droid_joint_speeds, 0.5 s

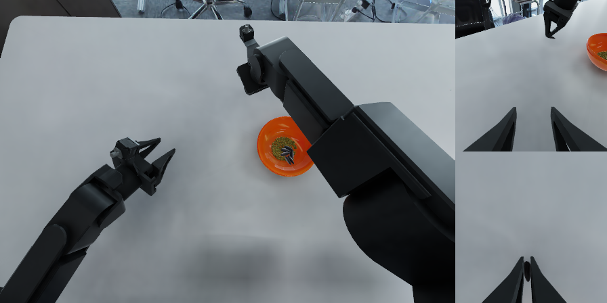R joints -65 -2 73 -22 -62 0 57, 649 -44 40, 27 10 -96, 42 -91 2, 7. L joints 12 -36 -29 101 38 -6 -31, 453 165 100, 72 -51 -47, -58 -81 0, 39. Camera 349 22 552, 21 1 -98, 1 -100 0

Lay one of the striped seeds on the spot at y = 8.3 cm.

[0.00, -0.06, -0.01, 0.16, -0.01, 0.09, -0.07, 0.94, 0.00, 0.00, 0.00, 0.00, 0.00, 0.00, 0.00, 0.60]
